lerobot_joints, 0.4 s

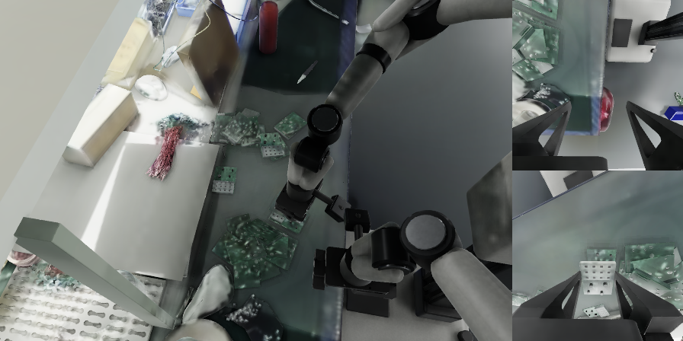R joints -54 24 -75 -90 -36 -9 -71, 403 18 57, -1 0 -100, 34 94 0, 53. L joints -54 74 -75 -141 -6 59 -57, 295 192 140, -3 2 -100, -100 -4 3, 89. Camera 435 379 821, 9 -50 -86, -98 -18 0
{"right_j1.pos": -54.1, "right_j2.pos": 23.5, "right_j3.pos": -74.9, "right_j4.pos": -90.0, "right_j5.pos": -36.0, "right_j6.pos": -8.9, "right_j7.pos": -71.3, "right_grip.pos": 59, "left_j1.pos": -53.5, "left_j2.pos": 73.7, "left_j3.pos": -75.0, "left_j4.pos": -140.9, "left_j5.pos": -5.8, "left_j6.pos": 58.9, "left_j7.pos": -57.4, "left_grip.pos": 99}

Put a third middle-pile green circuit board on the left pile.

{"right_j1.pos": -52.5, "right_j2.pos": 21.9, "right_j3.pos": -75.3, "right_j4.pos": -88.1, "right_j5.pos": -37.3, "right_j6.pos": -8.2, "right_j7.pos": -70.5, "right_grip.pos": 44, "left_j1.pos": -53.7, "left_j2.pos": 73.3, "left_j3.pos": -74.8, "left_j4.pos": -140.6, "left_j5.pos": -5.7, "left_j6.pos": 58.9, "left_j7.pos": -57.8, "left_grip.pos": 99}
